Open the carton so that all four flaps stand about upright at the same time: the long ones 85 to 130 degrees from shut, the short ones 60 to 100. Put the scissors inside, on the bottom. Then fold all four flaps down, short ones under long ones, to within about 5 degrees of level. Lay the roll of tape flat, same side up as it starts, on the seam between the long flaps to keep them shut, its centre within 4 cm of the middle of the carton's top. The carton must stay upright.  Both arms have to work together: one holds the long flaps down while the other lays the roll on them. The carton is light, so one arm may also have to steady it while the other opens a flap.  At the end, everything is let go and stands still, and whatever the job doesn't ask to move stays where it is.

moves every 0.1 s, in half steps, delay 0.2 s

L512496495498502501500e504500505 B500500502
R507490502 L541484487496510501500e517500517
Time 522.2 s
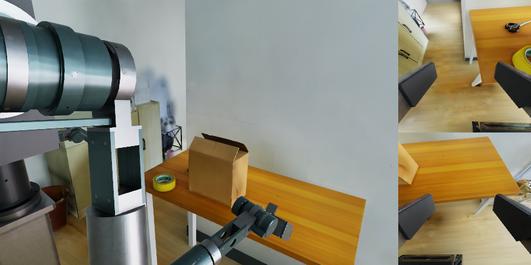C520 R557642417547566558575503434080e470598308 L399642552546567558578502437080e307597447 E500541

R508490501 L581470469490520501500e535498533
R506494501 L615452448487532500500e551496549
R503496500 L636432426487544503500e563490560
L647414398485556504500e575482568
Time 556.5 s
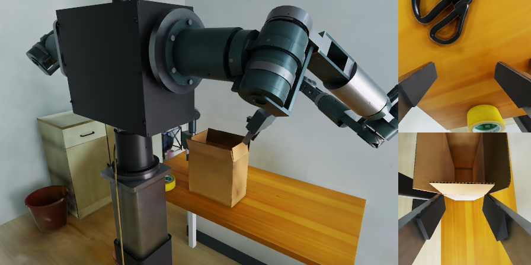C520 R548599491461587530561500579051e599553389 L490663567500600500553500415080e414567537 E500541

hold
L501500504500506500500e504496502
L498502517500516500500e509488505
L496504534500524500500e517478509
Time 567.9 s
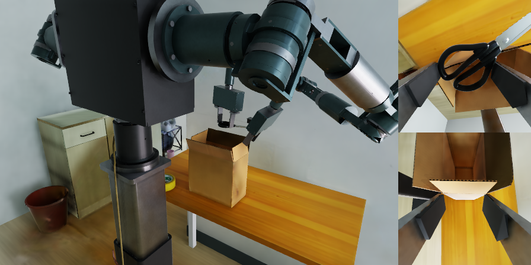C520 R548600491461587530561500579051e598549387 L527596530493600502559506419071e447532527 E500541

L451502445e473554496
L455500454503500500490e476546496
L465500469e483532495
L479498481503500500490e490518497
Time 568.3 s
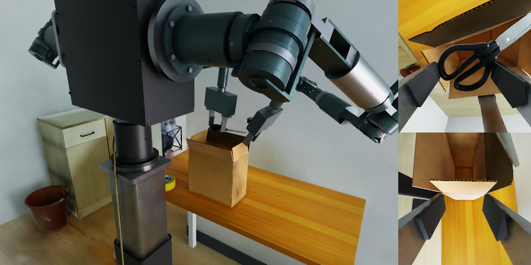C520 R548600491461587530561500579051e598549387 L518595519491599505559509419071e443543527 E500541

L492502493e498506497
hold
hold
hold
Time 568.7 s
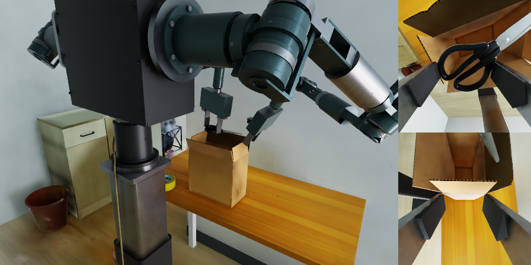C520 R548600491461587530561500579051e598549387 L513595514491599507559511420071e440547526 E500541

hold
L502512499
L502524499
L499530498
L497530500
L498520501498498501490e496522485
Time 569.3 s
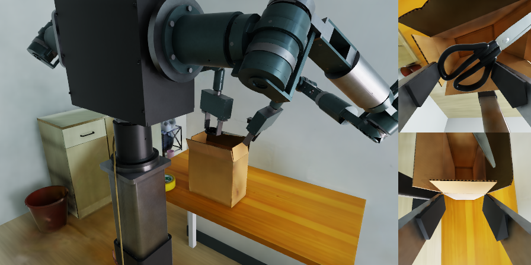C520 R548600491461587530561500579051e598549387 L513598514491599507559511420071e440548526 E500541

L500520500e498522481
L502526496
L500528497
L499530498
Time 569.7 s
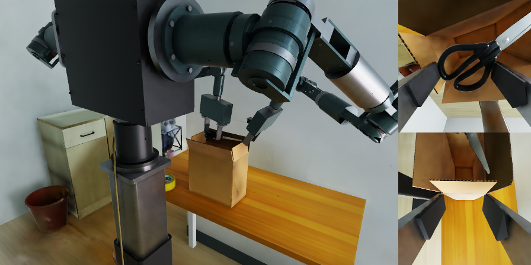C520 R548600491461587530561500579051e598549387 L513603515490599507560511421071e439552524 E500541

L499520498
L502518499e496518485
L504526499e498520481
L504530492
